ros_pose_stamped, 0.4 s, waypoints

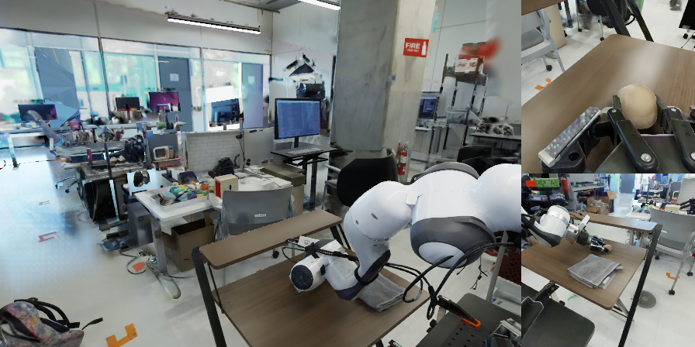R 747 -54 19, 45 -79 -43, -87 -50 0, 41. Camera 96 694 676, 79 -54 -28, -56 -83 0
pose: {position: {x: 0.7469, y: -0.0545, z: 0.0194}, orientation: {x: 0.731, y: -0.423, z: 0.462, w: 0.270}}
gripper: {position: 0.0409}

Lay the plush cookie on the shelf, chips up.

pose: {position: {x: 0.7394, y: -0.0482, z: 0.0426}, orientation: {x: 0.731, y: -0.428, z: 0.460, w: 0.267}}
gripper: {position: 0.0011}
